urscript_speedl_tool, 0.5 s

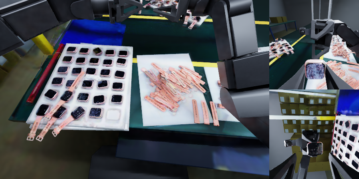R 72 176 428, -98 8 16, 9 100 3, 62. L 9 184 416, 98 8 20, 20 2 -98, 35. Base. Camera 464, 0 86 51, 100 0 0

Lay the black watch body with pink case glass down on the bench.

speedl(in_tool([-0.002, -0.007, 0.009, 0.14, -0.04, 0.05]), a=5) # right
rq_move(94) # right
speedl(in_tool([0.016, -0.006, 0.003, 0.02, 0.17, -0.03]), a=5) # left
rq_move(192) # left
set_base([0.000, 0.000, 0.000])
